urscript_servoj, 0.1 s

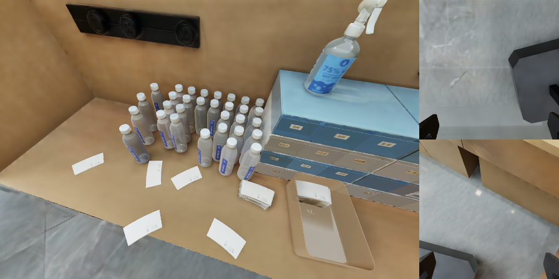R joints -27 62 13 -129 -62 -27 88, 489 -320 148, 56 13 -82, 25 -97 2, 94. L joints 93 -69 -93 99 91 16 -89, 523 393 123, 1 -1 -100, -24 -97 1, 94. Torso joints 120. Base. Camera 830 -62 571, 62 -1 -78, 1 -100 3
servoj([-0.4718, 1.0781, 0.2226, -2.2527, -1.0844, -0.4768, 1.5394]) # right
rq_move(14) # right
servoj([1.6237, -1.2078, -1.6148, 1.7330, 1.5948, 0.2789, -1.5602]) # left
rq_move(14) # left
set_torso([0.120])
set_base([0.000, 0.000, 0.0000])

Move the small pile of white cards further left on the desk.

servoj([-0.4721, 1.0664, 0.2201, -2.2527, -1.0829, -0.4801, 1.5369]) # right
servoj([1.7177, -1.2158, -1.7004, 1.7161, 1.6151, 0.2735, -1.5590]) # left
rq_move(13) # left
set_base([0.000, 0.000, -0.0016])
